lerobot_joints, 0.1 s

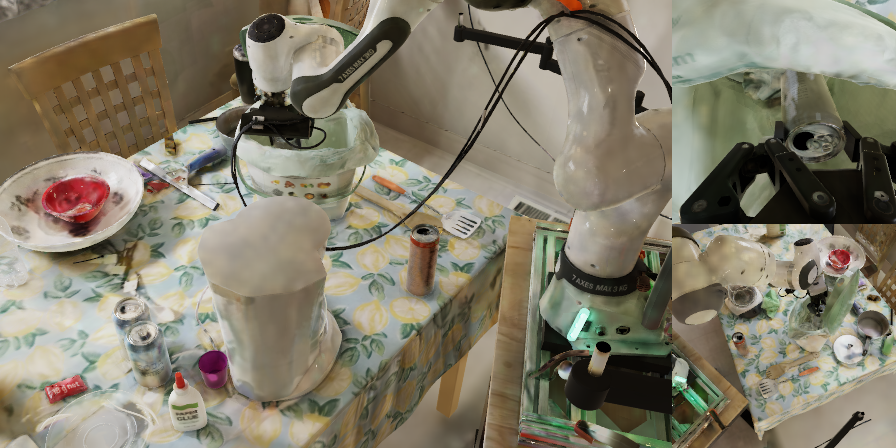R joints -44 40 27 -99 -53 135 97, 638 -291 173, 5 -34 -94, 99 15 0, 56. Camera 198 908 1058, 20 -72 -66, -96 -26 0
{"j1.pos": -43.8, "j2.pos": 40.4, "j3.pos": 26.5, "j4.pos": -98.6, "j5.pos": -52.8, "j6.pos": 135.4, "j7.pos": 96.7, "grip.pos": 64}

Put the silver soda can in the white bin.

{"j1.pos": -43.4, "j2.pos": 40.6, "j3.pos": 26.1, "j4.pos": -98.6, "j5.pos": -52.7, "j6.pos": 136.1, "j7.pos": 96.7, "grip.pos": 64}
